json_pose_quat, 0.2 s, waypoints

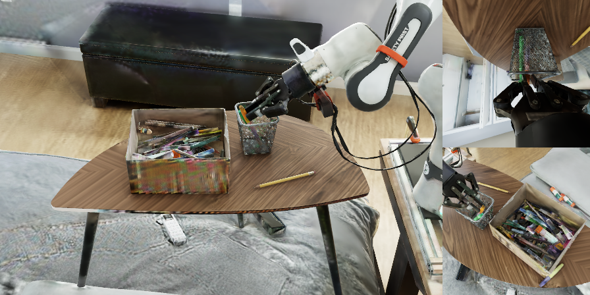R 522 -14 112, 80 14 -58, -17 99 0, 21. Camera 600 1157 960, 0 -77 -63, -100 0 1
{"arm": {"position": [0.522, -0.014, 0.112], "rotation": [0.456, -0.076, 0.886, 0.039], "gripper": 0.021}}

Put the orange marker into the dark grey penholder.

{"arm": {"position": [0.521, -0.016, 0.115], "rotation": [0.455, -0.076, 0.886, 0.038], "gripper": 0.027}}
